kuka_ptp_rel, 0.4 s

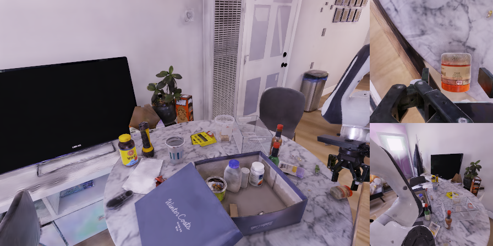R joints -29 14 -13 -159 32 148 52, 199 -169 59, -12 39 -91, 79 -53 -33, 67. Camera 249 586 600, 65 -61 -45, -70 -71 -5

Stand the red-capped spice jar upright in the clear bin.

PTP_REL {A1 -0.75, A2 2.71, A3 1.69, A4 0.72, A5 2.94, A6 1.67, A7 -2.20}
GRIP(66.7)
